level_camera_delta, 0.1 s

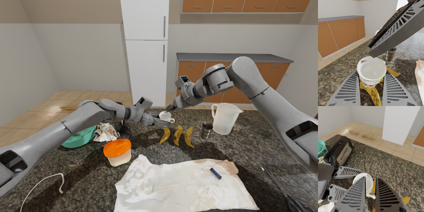R 64 397 584, -37 74 56, 86 5 51, 28. L 36 467 577, 74 50 44, 51 0 -86, 69. Base. Camera 612, 0 54 84, 100 0 0

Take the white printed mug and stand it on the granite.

R501499501500500500502 L500500500500500500487 B500500500
